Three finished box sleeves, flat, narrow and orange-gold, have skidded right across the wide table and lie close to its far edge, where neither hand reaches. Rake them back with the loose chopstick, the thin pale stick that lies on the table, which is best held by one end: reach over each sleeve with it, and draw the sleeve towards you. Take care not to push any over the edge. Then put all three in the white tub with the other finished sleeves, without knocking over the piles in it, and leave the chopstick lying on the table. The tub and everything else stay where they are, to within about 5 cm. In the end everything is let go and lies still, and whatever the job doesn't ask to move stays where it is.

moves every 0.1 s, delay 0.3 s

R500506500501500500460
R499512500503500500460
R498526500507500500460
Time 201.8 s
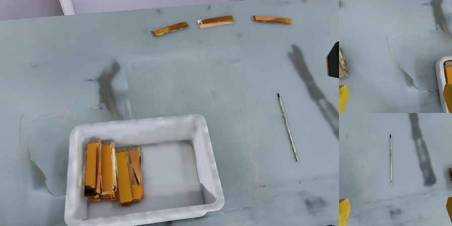C553 R590598351500588548600500500093 L413600349501588547600499500093

R496532500513500499480
R496536504520500499489
R496535511525500499500
R497535519529500499500
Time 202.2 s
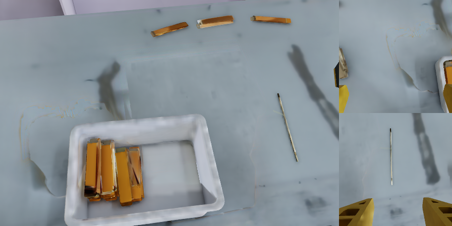C553 R589610349500589546600500500035 L413600349501588547600499500093

R497533524531500499500
R497531526534499499500
R497528527536499499500
R497524526535498499500
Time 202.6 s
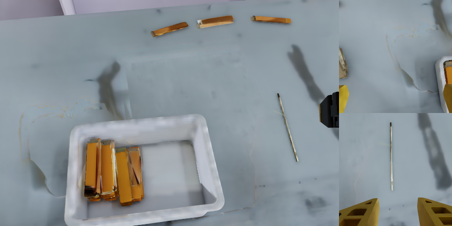C553 R588630347501581559600499500034 L413600349501588547600499500093

R497520525533499498500
R498517522528499499500
R497518518522499499500
R495514513515498500500
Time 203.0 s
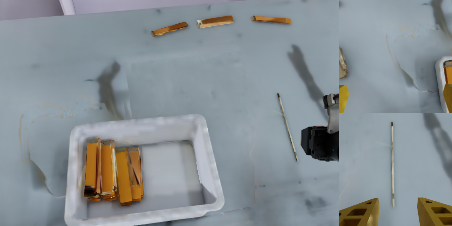C553 R587650348500567574600499500034 L413600349501588547600499500093

R494513509508498501500
R495503508506498501500
R497493509507499501500
R497489508507499501500
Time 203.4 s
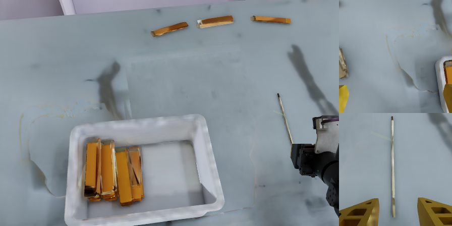C553 R586662348501561579600499500034 L413600349501588547600499500093

R497489507507499501500
R497491506506499501500
R497492505505499501500
R497493504504499501500
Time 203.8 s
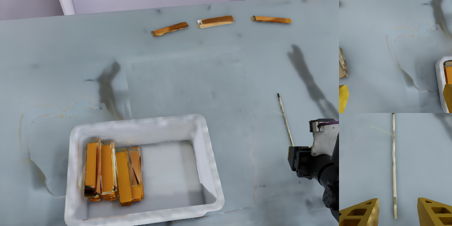C553 R586663349500561579600499500034 L413600349501588547600499500093

R497495503503499501500
R498497501
hold
hold
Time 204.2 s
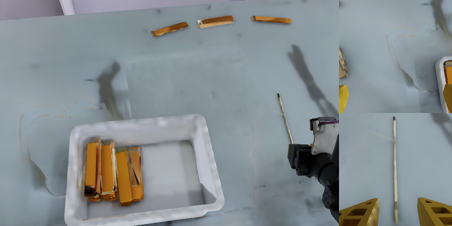C553 R585662350499558582600500501034 L413600349501588547600499500093

hold
hold
hold
R501505502499500500492
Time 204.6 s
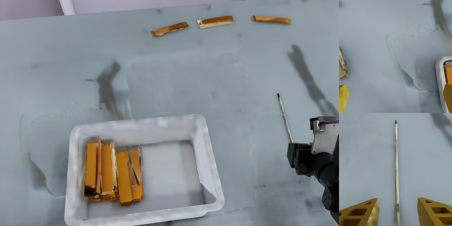C553 R585661350499557582600501501034 L413600349501588547600499500093

R501508503500500500492
R501515506
R501521508
R502518509
R502509510504499498500
R503499511507499498500
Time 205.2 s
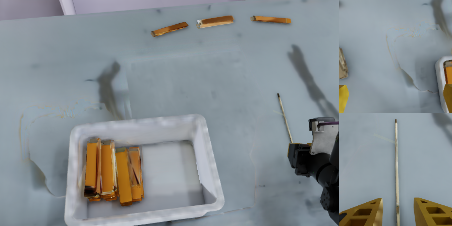C553 R585666351498559581600501501027 L413600349501588547600499500093

R503497511507500498500
R502501506504500498500
R502505502
R501503501
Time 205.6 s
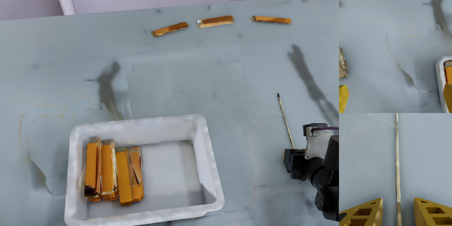C553 R585671352498559581600502502027 L413600349501588547600499500093

R502502501
R502500502
R502501501
R501503500
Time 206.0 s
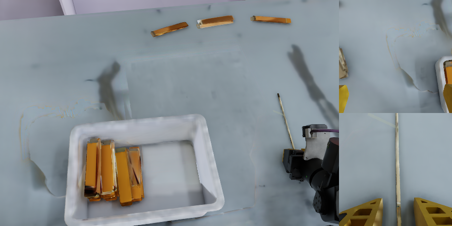C553 R585671353498557582600501502027 L413600349501588547600499500093

R501504499
R501504499
R501502499
R501501500
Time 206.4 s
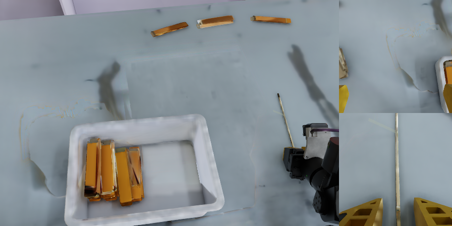C553 R585671353498556583600501502027 L413600349501588547600499500093

R501502500
R501503500
R501504500
R501505499
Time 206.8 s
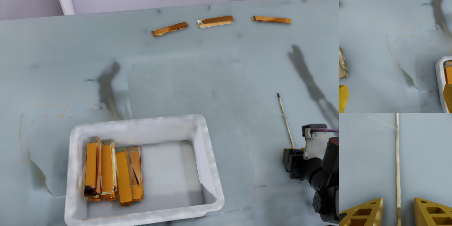C553 R585672353498557582600501502027 L413600349501588547600499500093

R501505498
R500505497
R500505496
R500505496
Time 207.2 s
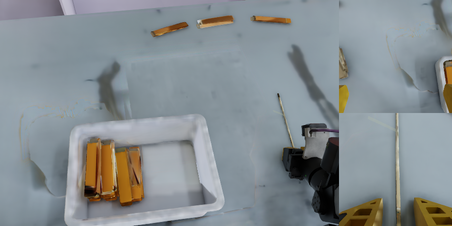C553 R585672354498555583600501502027 L413600349501588547600499500093

R500505496
R500505496
R500505496
R500505496
R500505496
R500505496
R500504497
R500504497
R500504497
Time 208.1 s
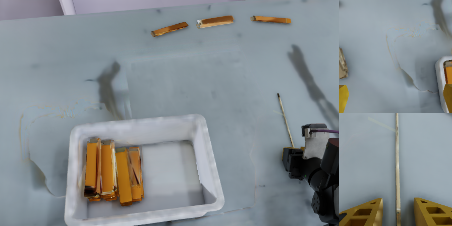C553 R585672354498555584600500502027 L413600349501588547600499500093

R500504497
R500504497
R500504497
R500504497
R500504497
R500504497
R500504497
R500503498
R500503498
R500503498498500500474
R500503498498500500474
R500503498498500501490
R500503498
R500503498
R500503498
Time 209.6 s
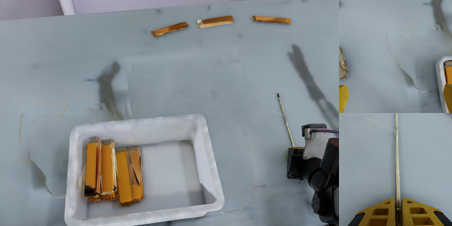C553 R585672354498555583600500502003 L413600349501588547600499500093

R499501500
R499500500500499501498
R498492505503499501498
R499483510506499501498
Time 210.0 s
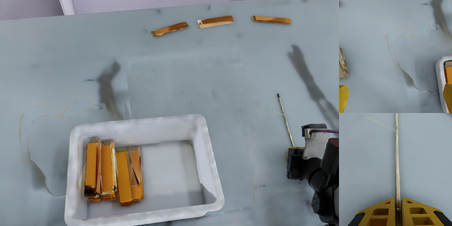C553 R585672354498555583600500502003 L413600349501588547600499500093

R492475517506499505498
R488467525506499510498
R473455539503497519498
R462443551502495526498
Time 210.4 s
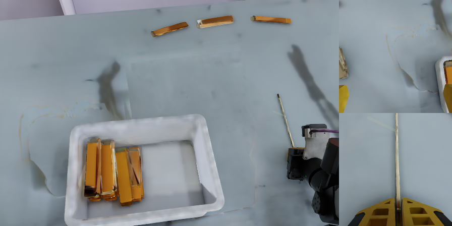C553 R585672353498556583600501502003 L413600349501588547600499500093

R450427565504494533498
R444420570506493537498
R441430573506492542498
R441441574505491545498
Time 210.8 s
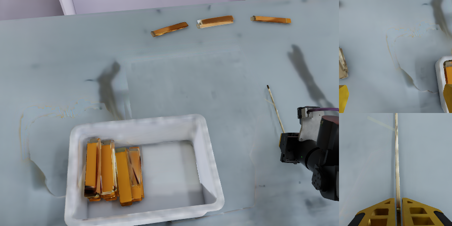C553 R575661364484560578598519505003 L413600349501588547600499500093

R441455574503492546498
R441456576504492547498
R440453580506492547498
R441449583507492547498
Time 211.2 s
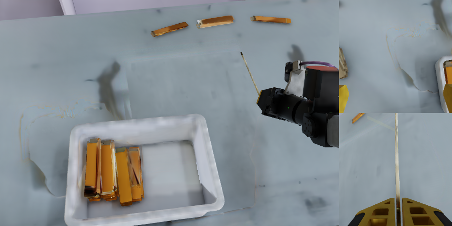C553 R559652383460557572584554504003 L413600349501588547600499500093

R441448583508493547498
R442448582507493546498
R443451577506493544498
R445453574504493543498
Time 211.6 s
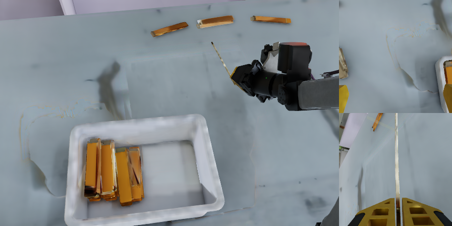C553 R543653405438545565555583495003 L413600349501588547600499500093

R449461566504493537498
R453469559504493531498
R465481541501494520498
R475491527499495511498
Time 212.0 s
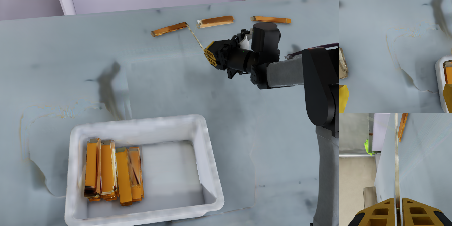C553 R526652428425526561521596484003 L413600349501588547600499500093

R485497513496496505498
R490502509495496502498
R491503507497496501498
R490502509499496501498
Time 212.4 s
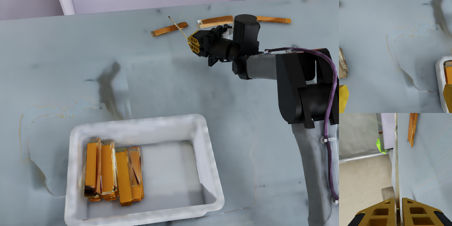C553 R518655438422524557510596474003 L413600349501588547600499500093

R490496509503496502498
R491497507505496502498
R491498505506496502498
R491499504506496502498
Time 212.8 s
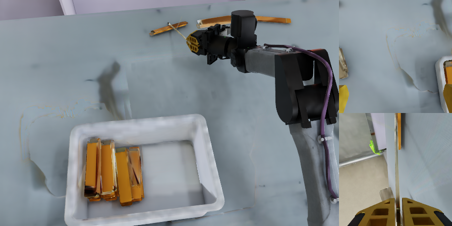C553 R518656440422530555512593466003 L413600349501588547600499500093

R492499504506497502498
R492499503506497502498
R492499503506497502498
R492499503506497502498
